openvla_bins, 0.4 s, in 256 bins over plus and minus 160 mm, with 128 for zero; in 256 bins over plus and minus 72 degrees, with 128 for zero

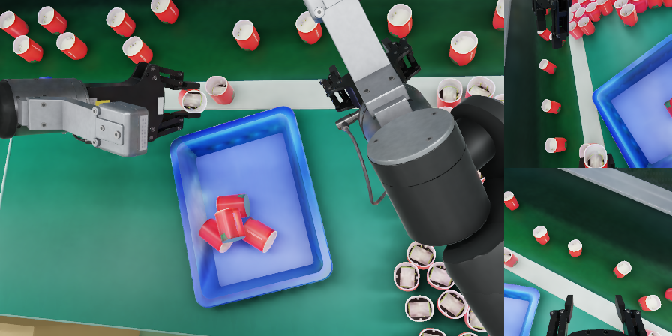R 118 -112 617, 1 -44 90, 89 -41 -21, 53. L -78 -83 709, 77 -11 63, -7 96 26, 26. Camera 707, -26 -24 -93

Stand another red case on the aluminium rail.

103 157 134 105 132 100 190 118 110 154 89 155 102 56
